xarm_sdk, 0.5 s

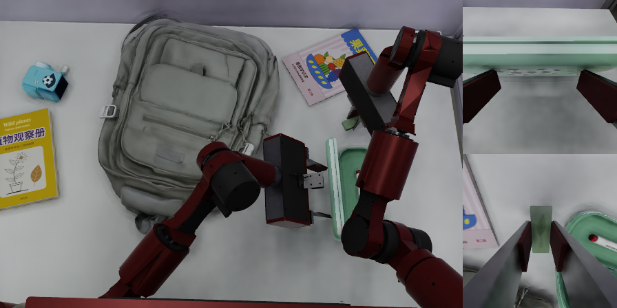R 494 -264 60, 1 0 -100, -91 -41 -1, 20. L 326 -178 79, 3 -71 -71, -100 -4 -1, 92. Camera 73 -7 969, 35 1 -94, 3 -100 0
right.set_servo_cartesian([493.8, -264.0, 60.0, -179.6, -0.3, -66.1])
right.set_gripper_position(184)
left.set_servo_cartesian([325.6, -177.8, 78.5, -179.6, -45.1, -88.1])
left.set_gripper_position(850)

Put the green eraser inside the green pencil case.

right.set_servo_cartesian([414.5, -276.5, 52.1, -179.7, -0.2, -87.6])
right.set_gripper_position(133)
left.set_servo_cartesian([325.8, -178.0, 78.7, -179.6, -45.1, -88.1])
left.set_gripper_position(847)
